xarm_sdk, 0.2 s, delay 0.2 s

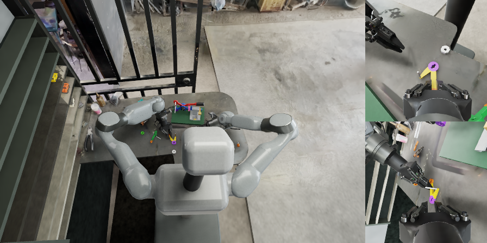R 394 10 68, -10 86 -51, 30 -46 -84, 19. L 403 113 11, -41 -28 -87, -56 83 0, 14. Camera -184 39 1283, 49 -1 -87, -2 -100 0
right.set_servo_cartesian([393.8, 9.6, 68.3, -121.2, -11.9, 13.9])
right.set_gripper_position(181)
left.set_servo_cartesian([403.1, 113.2, 10.9, 179.9, -29.7, -145.7])
left.set_gripper_position(130)

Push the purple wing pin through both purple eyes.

right.set_servo_cartesian([393.8, 9.7, 68.4, -121.2, -11.9, 13.9])
right.set_gripper_position(193)
left.set_servo_cartesian([403.0, 112.4, 38.9, 180.0, -29.6, -145.7])
left.set_gripper_position(0)
